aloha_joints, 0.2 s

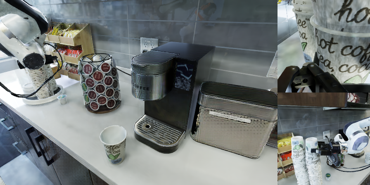R joints 98 -37 -66 -136 113 141 -154, 479 385 373, 29 94 17, -96 29 0, 70. Camera 175 -558 474, 70 53 -48, 59 -80 -2
[1.718, -0.639, -1.149, -2.374, 1.979, 2.462, -2.692, 0.80]

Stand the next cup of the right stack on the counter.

[1.640, -0.651, -0.990, -2.295, 1.930, 2.574, -2.539, 0.79]
